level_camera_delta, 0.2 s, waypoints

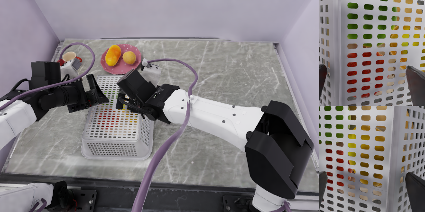R -108 566 329, -33 71 62, 91 41 1, 86. L -248 564 340, 33 74 59, 91 -41 0, 86. Camera 680, -3 87 49, 100 3 0

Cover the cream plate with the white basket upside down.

R501498505501502504500 L500506492497502494499
